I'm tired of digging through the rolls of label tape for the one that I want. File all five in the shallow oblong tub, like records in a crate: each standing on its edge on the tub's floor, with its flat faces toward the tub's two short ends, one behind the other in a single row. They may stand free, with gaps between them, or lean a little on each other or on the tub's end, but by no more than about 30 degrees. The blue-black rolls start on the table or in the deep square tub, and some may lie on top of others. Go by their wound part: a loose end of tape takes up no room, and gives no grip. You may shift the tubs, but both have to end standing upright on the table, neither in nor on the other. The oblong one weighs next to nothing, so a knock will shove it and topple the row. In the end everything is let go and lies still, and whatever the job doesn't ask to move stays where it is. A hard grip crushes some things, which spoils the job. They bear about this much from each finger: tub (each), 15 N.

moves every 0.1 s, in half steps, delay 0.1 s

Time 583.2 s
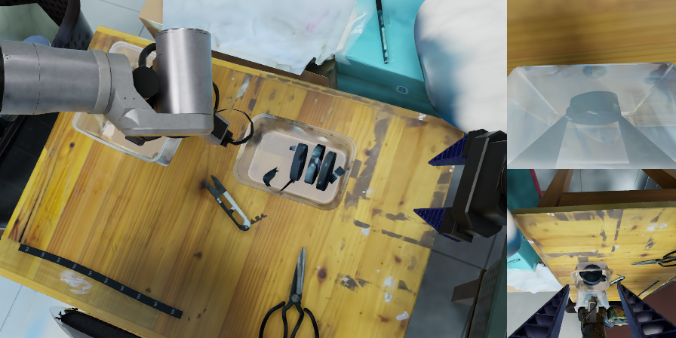C572 R524687290452586517466500406065e565596220 L419709332454586523455500411068e409603296

L502456498
L501420504
L502398502
L515400501496498493490
L525414494491496486490
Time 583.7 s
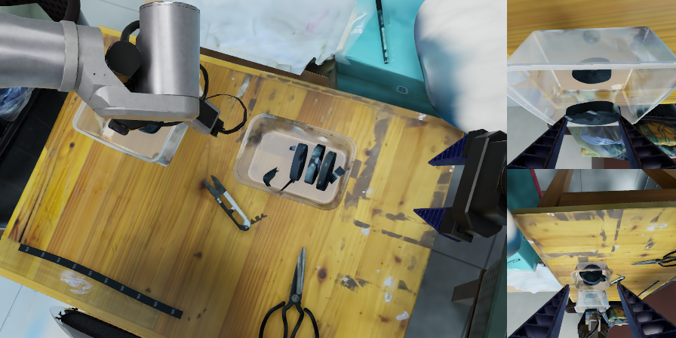C572 R524687290452586517466500406065e565596220 L419690331455587521456499410068e403593299

L550448485480494467490
L572480474471490453490e466456504
L581494470467490446490e461472500
L583494475469492443490
L584498471470492439490
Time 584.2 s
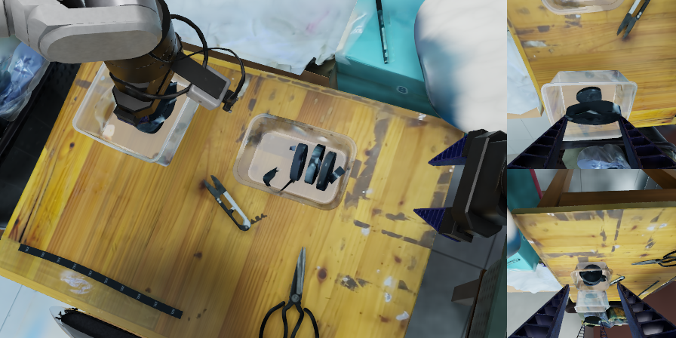C572 R524687290452586517466500406065e565596220 L436683324489599496460492409068e394584300

L583498469473492436490
L583498469477492435490
L583500469479490435490
L581514470481486435490
L579528470483484434490
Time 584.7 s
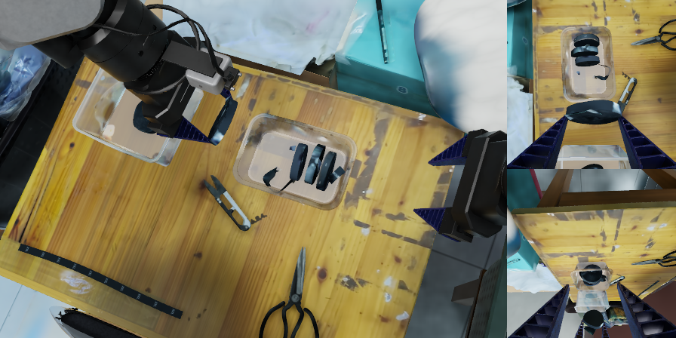C572 R524687290452586517466500406065e565596220 L462683314554580475462497408068e380598295

L567550471485484444490
L556566477488482454490
L528558490492486475490
L508546498496492491490
L503518505
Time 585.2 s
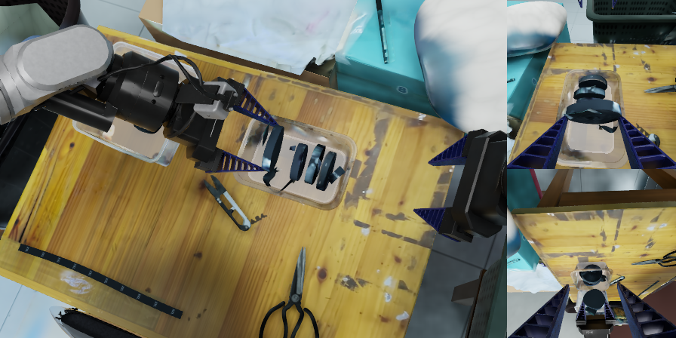C572 R524687290452586517466500406065e565596220 L474695309580555476471501404068e379618286

L500508500
hold
hold
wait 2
L504504499
L506508499
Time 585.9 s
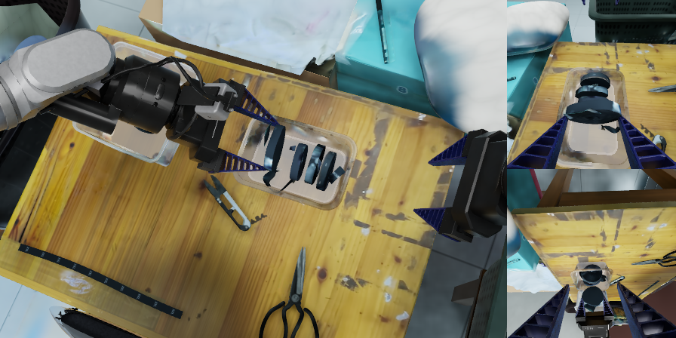C572 R524687290452586517466500406065e565596220 L474696309581554477472501404068e380620285

L506510499
L502508500
L502508500
L502510500
L504512499
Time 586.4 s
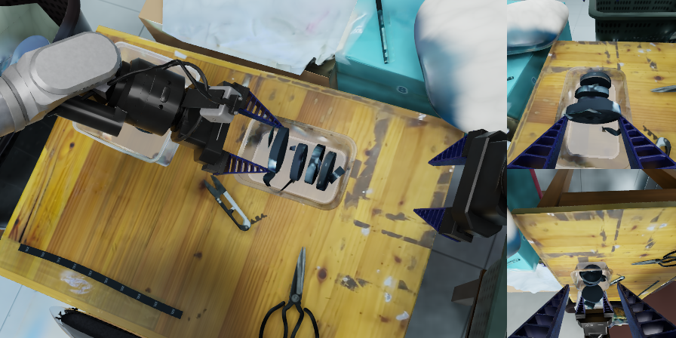C572 R524687290452586517466500406065e565596220 L475699309581554477472501404068e382622285

L502508500
L504506499
L504510499
L506512499
L502506500
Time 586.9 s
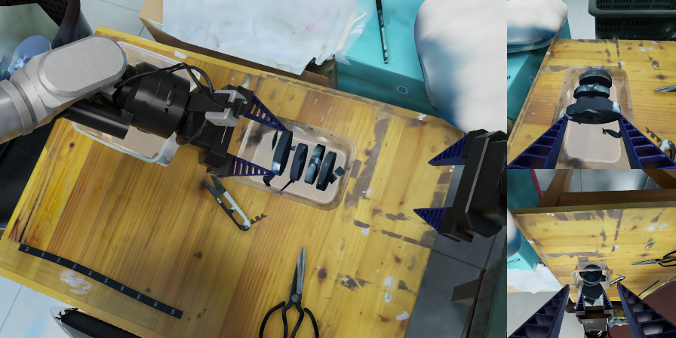C572 R524687290452586517466500406065e565596220 L476701309581554477471501404068e384623285

L502506500
L502510500
L504512499
L502508500
L500508500
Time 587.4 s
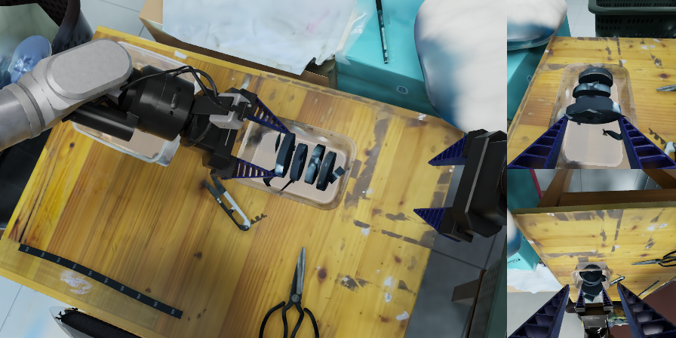C572 R524687290452586517466500406065e565596220 L477703308581554477472501404068e386625284

L500510500
L500512500
L500510500
L500508500
L500506500
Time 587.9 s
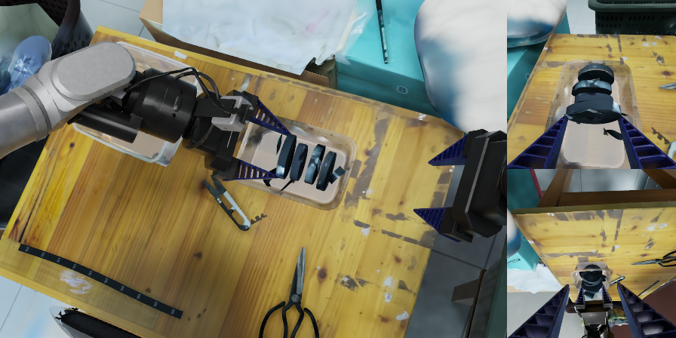C572 R524687290452586517466500406065e565596220 L477705308581554477472501404068e388626283

L500506500
L500506500
L500506500
L498508500
L500500500
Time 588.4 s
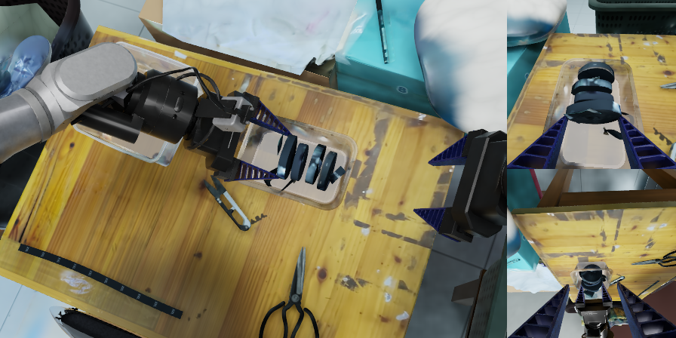C572 R524687290452586517466500406065e565596220 L478706309581553476472501404068e389627283

hold
hold
hold
L497502503
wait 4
L498502500500500498514
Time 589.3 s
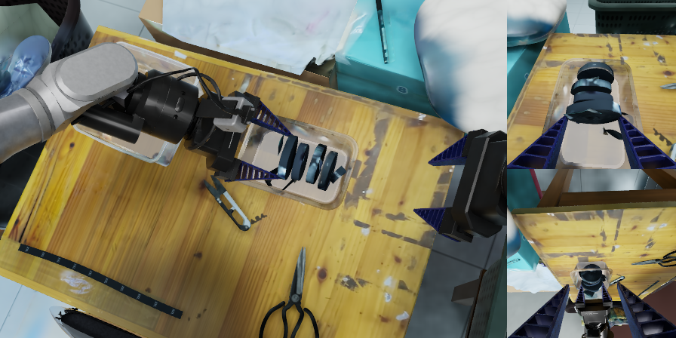C572 R524687290452586517466500406065e565596220 L478706308581554477472501404068e389627283

L500502500500500498507
L502500498500500500505
L505496497
hold
hold
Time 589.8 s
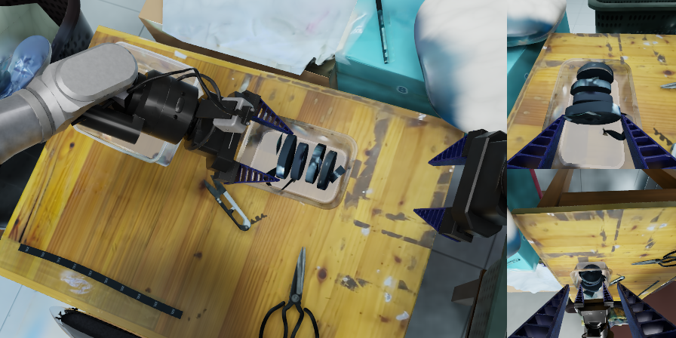C572 R524687290452586517466500406065e565596220 L477706308581554476471501404075e389626283

L500474500
L502450500
L489428505504502507500
L479416505506506517500
L445442519513510540500
